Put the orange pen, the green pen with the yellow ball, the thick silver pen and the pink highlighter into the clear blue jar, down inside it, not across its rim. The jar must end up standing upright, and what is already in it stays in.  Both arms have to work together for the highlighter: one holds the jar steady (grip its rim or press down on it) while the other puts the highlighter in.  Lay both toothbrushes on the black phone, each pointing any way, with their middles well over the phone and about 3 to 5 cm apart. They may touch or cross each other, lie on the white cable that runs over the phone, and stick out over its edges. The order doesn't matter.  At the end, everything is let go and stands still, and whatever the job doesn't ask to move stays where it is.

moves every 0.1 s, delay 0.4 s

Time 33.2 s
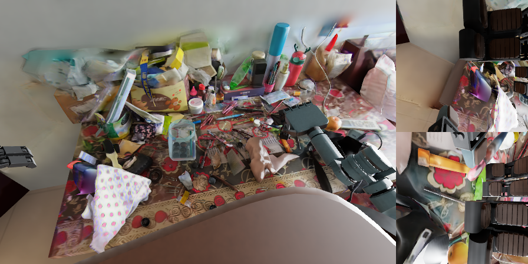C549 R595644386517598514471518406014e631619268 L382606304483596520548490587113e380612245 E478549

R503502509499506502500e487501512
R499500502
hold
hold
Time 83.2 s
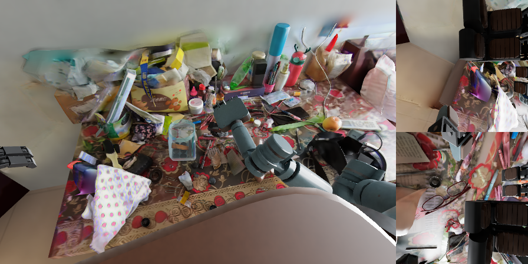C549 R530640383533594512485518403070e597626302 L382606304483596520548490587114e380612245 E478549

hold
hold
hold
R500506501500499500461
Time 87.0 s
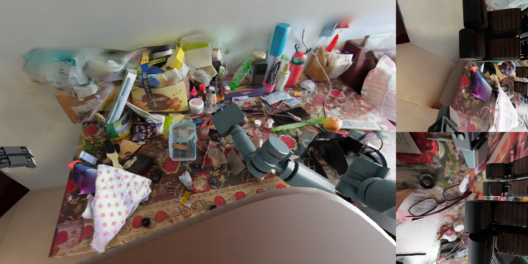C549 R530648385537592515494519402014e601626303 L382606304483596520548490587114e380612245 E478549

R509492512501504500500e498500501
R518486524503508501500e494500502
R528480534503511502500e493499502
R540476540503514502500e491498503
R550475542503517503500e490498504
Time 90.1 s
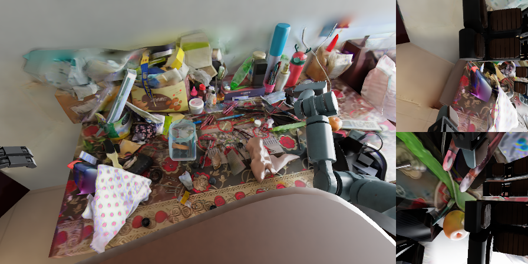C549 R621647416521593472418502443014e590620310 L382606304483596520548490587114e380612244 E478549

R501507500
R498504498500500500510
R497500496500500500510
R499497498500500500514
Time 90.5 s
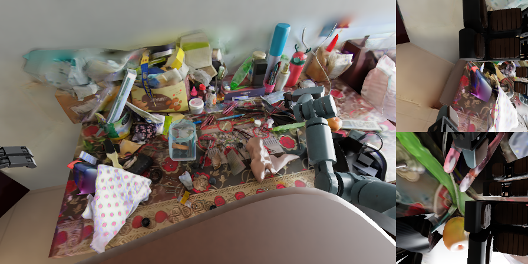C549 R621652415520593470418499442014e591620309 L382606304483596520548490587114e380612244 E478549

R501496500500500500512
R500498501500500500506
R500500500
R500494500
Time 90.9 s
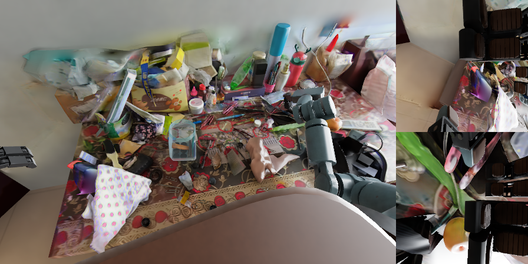C549 R621652415520593470418499443023e591620309 L382606304483596520548490587114e380612244 E478549

R500488500
R500486500
R500486500
R500490501
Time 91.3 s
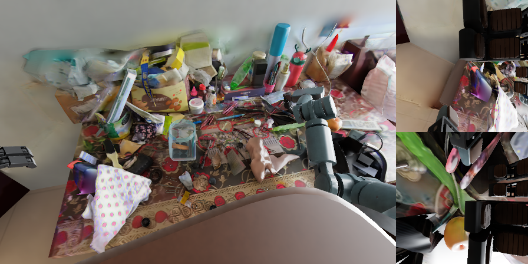C549 R621652414520593470418499442030e591620309 L382606304483596520548490587114e380612244 E478549

R500492501500500500540
R500491500500500500540
R500495500501500501540
R500499500500500500540
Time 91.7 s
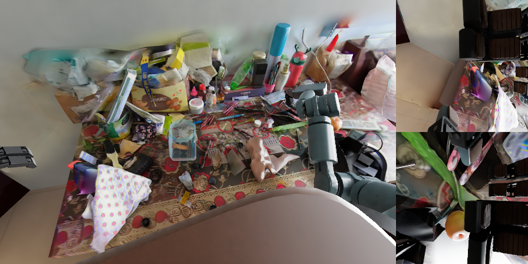C549 R621646414520593469418499442031e591620309 L382606304483596520548490587114e380612245 E478549

R500500500500500500540
R500500500500500500530
R500500500500500500515
hold
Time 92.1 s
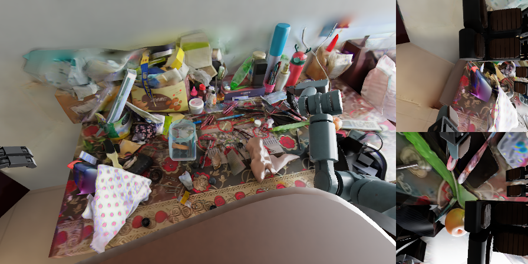C549 R621643415520593470418499442091e591620310 L382606304483596520548490587114e380612245 E478549

hold
hold
R491500501501499501500e498501499
R466499502504496503500e492503494
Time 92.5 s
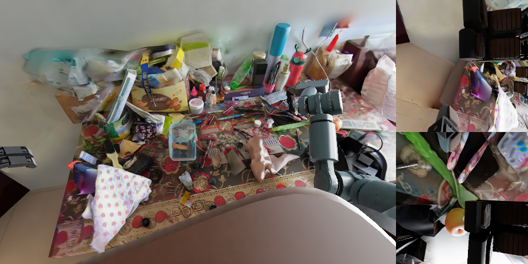C549 R621643414520593470418499442128e590620310 L382606304483596520548490587114e380612245 E478549

R437497502507492506500e484506489
R411493500510489509500e477506485
R396489494512488511500e475506482
R393485487511487512500e475505481
R402482482510487513500e478504482
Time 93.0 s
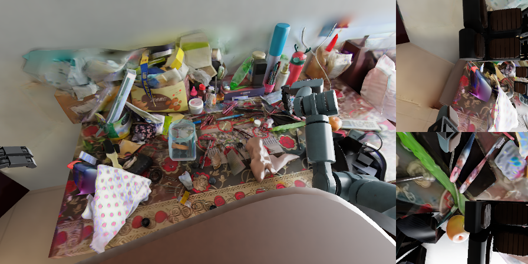C549 R611642416517595475421499439128e588620308 L382606304483596520548490587114e380612245 E478549

R423484482508489511500e483503485
R452490486505493506500e489502490
R483496495501498503500e496500497
R497499499
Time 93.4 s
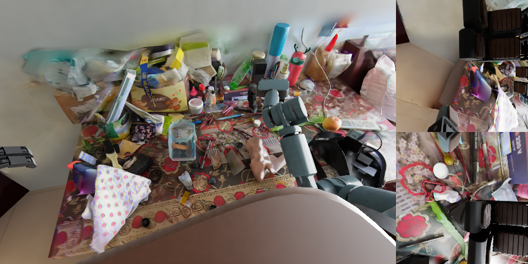C549 R567637413502600494433497425128e578623302 L382606304483596520548490587114e380612244 E478549

hold
hold
hold
hold
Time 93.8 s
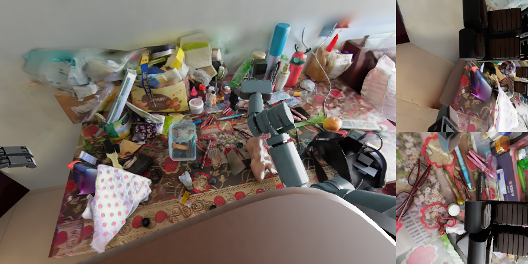C549 R550634409494600500440496420129e574623298 L382606304483596520548490587114e380612244 E478549

R501506501
R503512501
R504515500
R504515500500501499500
R503514501
R502510501
R503510500
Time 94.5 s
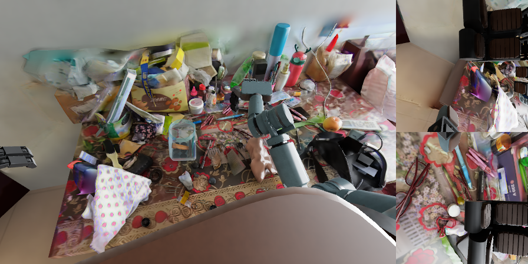C549 R551636409493600500440496420129e575624298 L382606304483596520548490587114e380612244 E478549

R503513500500501500500
R504515501
R503514501
R504514500
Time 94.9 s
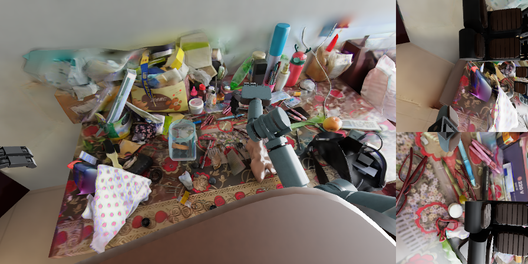C549 R552641410494600500439496421129e576624297 L382606304483596520548490587114e380612244 E478549

R503510500500501500500
R504509501
R506510502
R508511502
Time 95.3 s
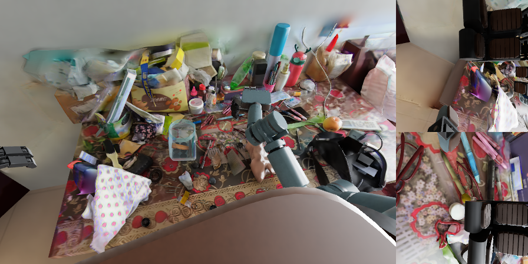C549 R553646410494600500439496421129e577625296 L382606304483596520548490587114e380612244 E478549

R505509501
R502506501
R501503500
R501502500
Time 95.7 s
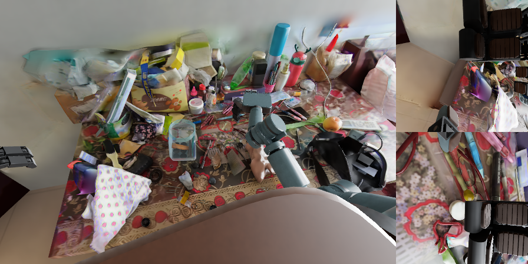C549 R555650411493600500438496422129e578625296 L382606304483596520548490587114e380612244 E478549

R496501498
R493501496
R493501496
R493501497
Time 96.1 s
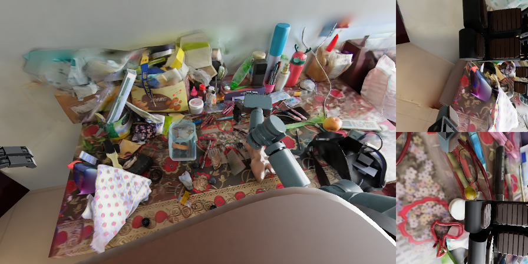C549 R556652411493600501438496422129e579625296 L382606304483596520548490587114e380612244 E478549

R494501497
R494501497
R494501498
R495501498
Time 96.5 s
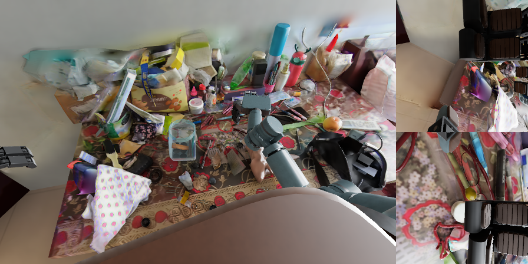C549 R555652410494600501438497422128e578625296 L382606304483596520548490587114e380612244 E478549

R496500498
R496500498
R496501498
R497501498
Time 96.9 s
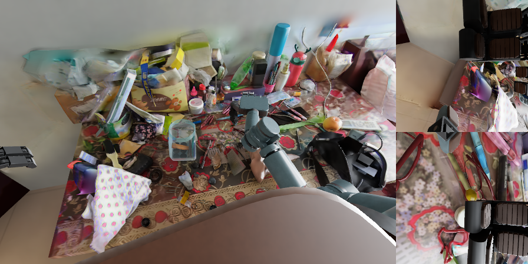C549 R552652409494600501438497422128e576625296 L382606304483596520548490587114e380612244 E478549

R497501498
R498501499
R498500499
R498500499
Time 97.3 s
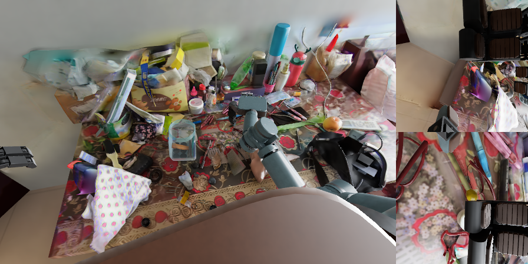C549 R551652409494600501438497422128e575625295 L382606304483596520548490587114e380612244 E478549

R497501499
R498501499
R498501498
R498501498
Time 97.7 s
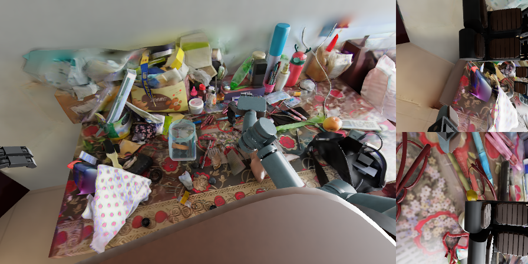C549 R550652408494600501438497422128e575625295 L382606304483596520548490587114e380612244 E478549

R498500499
R497500499
R497501499
R498501499
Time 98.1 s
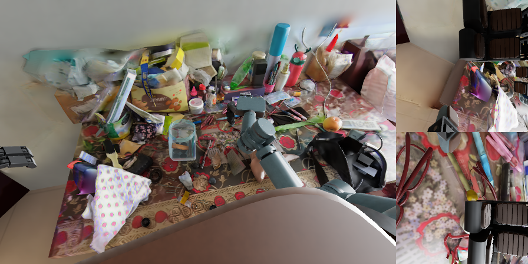C549 R549652408494600501438497422128e574625295 L382606304483596520548490587114e380612244 E478549

hold
hold
hold
hold
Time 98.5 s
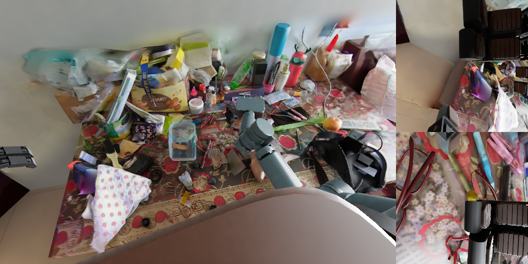C549 R548652407494600501438497422128e574625295 L382606304483596520548490587114e380612244 E478549

hold
R500497499
R500494499
R505496502
R510497505
R512498506
R512500506
R513502505
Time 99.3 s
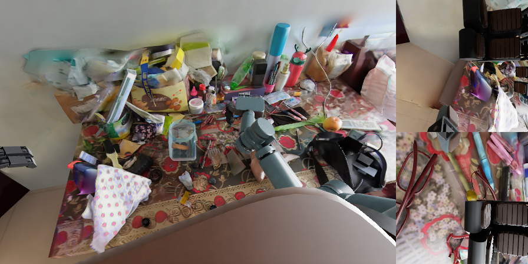C549 R548651407494600500438497422129e574625295 L382606304483596520548490587114e380612244 E478549

R512503505
R506504503
R502506501
R500505500
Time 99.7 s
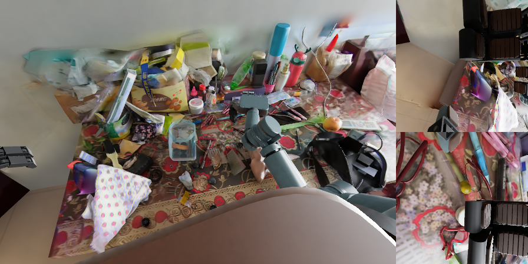C549 R552651409494600500438496422129e576625295 L382606304483596520548490587114e380612244 E478549

hold
R495501498
R489501496
R491501497
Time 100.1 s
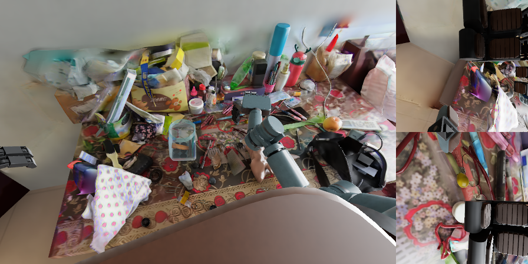C549 R555652410493600501438496422129e578625296 L382606304483596520548490587114e380612244 E478549

R490501497
R488501496
R490500496
R490500497
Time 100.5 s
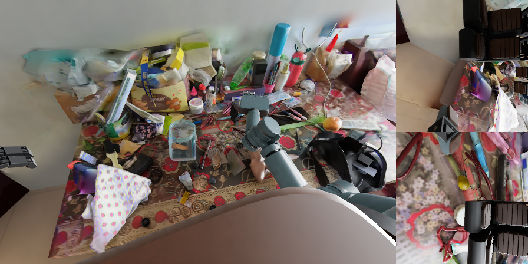C549 R553652409494600501438497422127e576625296 L382606304483596520548490587114e380612245 E478549

R488501496
R490501497
R490501497
R488501496
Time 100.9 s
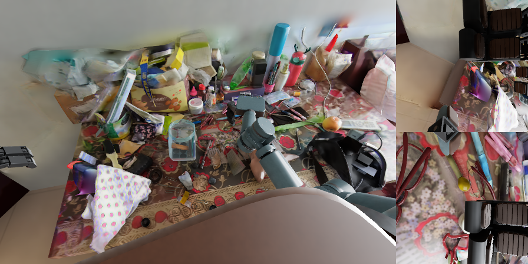C549 R548652408494600501438497422127e574624295 L382606304483596520548490587114e380612244 E478549

R491501496
R491500497
R488500496
R490501497
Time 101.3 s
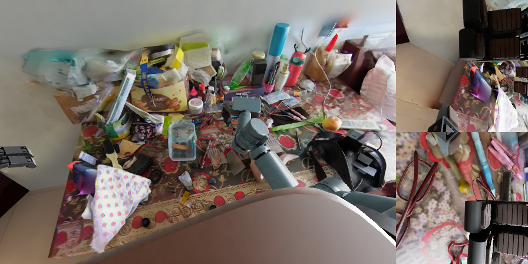C549 R544652407494600501438497422127e571624295 L382606304483596520548490587114e380612244 E478549

R491501497
R488500496
R490501497
R490501497
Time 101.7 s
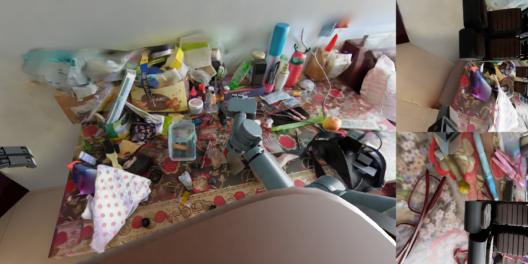C549 R540652406494600501438497422127e569623295 L382606304483596520548490587114e380612244 E478549

R488500496
R490500497
R491501497
R488501496
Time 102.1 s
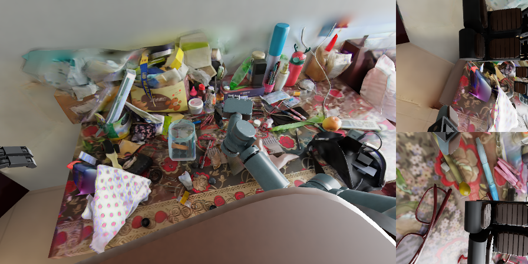C549 R535652404494600501438497422127e566622296 L382606304483596520548490587114e380612244 E478549

R490500497
R491500497
R489501496
R491500497
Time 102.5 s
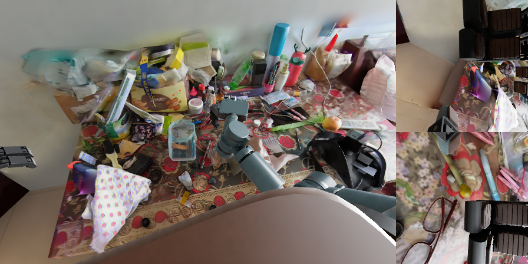C549 R531652403494600501438497422127e563620296 L382606304483596520548490587114e380612244 E478549

R496496499
R499493500
R500489500
R500487500
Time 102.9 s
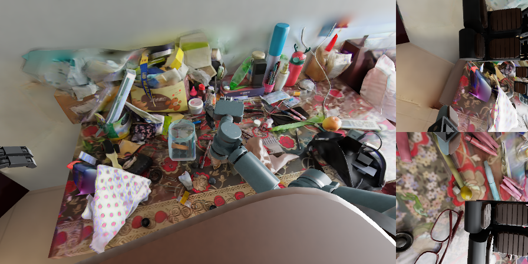C549 R527652402494600501438497422127e561619296 L382606304483596520548490587114e380612244 E478549

R499488500
R499488500500500500460
R500487500500500500460
R500486500500500501480
